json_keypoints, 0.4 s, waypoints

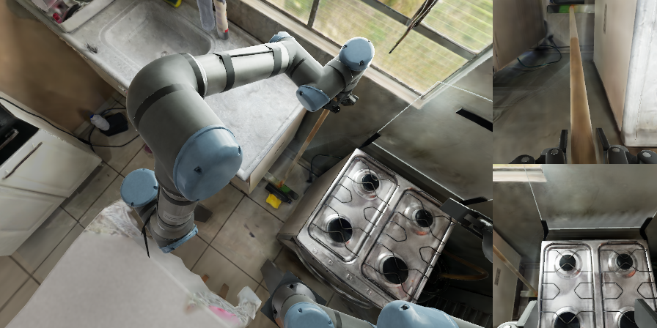R 379 -355 1340, 49 0 -87, 1 -100 1, 87. L 648 9 1055, 26 -3 -97, 0 100 -3, 30. Camera 91 -25 1821, 22 17 -96, 61 -79 0
{"right": {"points": [319.9, -354.5, 1444.4, 378.2, -301.2, 1339.3, 379.3, -408.4, 1340.3]}, "left": {"points": [616.9, 11.8, 1171.0, 647.8, 33.3, 1054.4, 647.5, -16.2, 1055.7]}}

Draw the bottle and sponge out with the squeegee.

{"left": {"points": [592.1, 4.2, 1165.5, 616.4, 11.6, 1047.7, 616.3, -9.3, 1048.3]}}
